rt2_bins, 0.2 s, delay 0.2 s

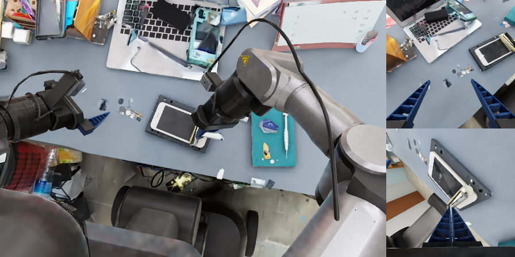R 243 -71 60, -46 49 -73, 26 -71 -65, 2. L 287 213 98, 46 -36 -81, -61 -79 0, 100. Camera 183 -169 863, 9 15 -98, 17 -98 -13

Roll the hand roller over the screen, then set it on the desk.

0 128 130 128 128 128 128 255 128 128 128 128 128 128 0
